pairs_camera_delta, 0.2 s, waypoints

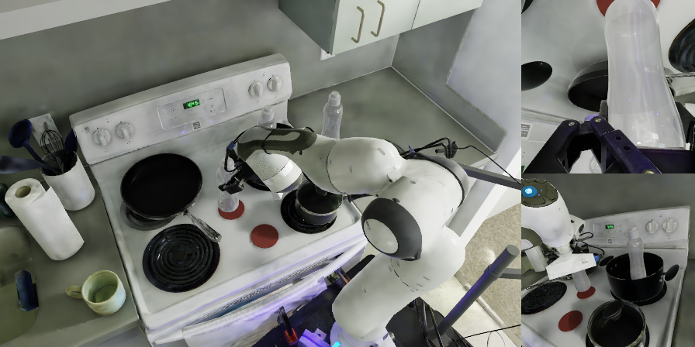R -107 19 1289, -68 30 66, -28 73 -63, 67. Camera 1147, 0 -65 -76

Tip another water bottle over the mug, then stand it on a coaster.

position x=+0 y=-1 z=+2 rotation rx=+0.0 ry=+0.3 rz=-0.4 grip=-39
